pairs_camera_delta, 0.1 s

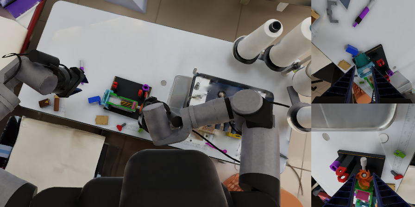R -49 23 1083, -14 -15 98, -30 95 10, 37. L -276 -68 1022, 21 1 98, 65 -75 -13, 37. Camera 1159, 0 -18 -98

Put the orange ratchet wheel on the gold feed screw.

R: position x=-4 y=-1 z=+0 rotation rx=+0.0 ry=-0.1 rz=+0.1 grip=-37 | L: position x=+0 y=+0 z=+0 rotation rx=+0.0 ry=+0.1 rz=-0.1 grip=+1
